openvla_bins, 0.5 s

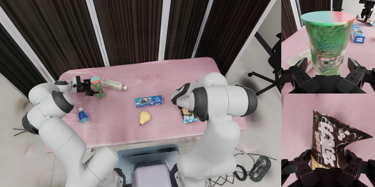R 333 101 1239, -3 46 89, 95 -25 16, 73. L -328 -48 1280, 90 -4 44, 30 79 -53, 85. Camera 1135, -3 -56 -83

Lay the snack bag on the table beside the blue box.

128 131 132 127 128 128 255 93 116 95 129 108 158 255
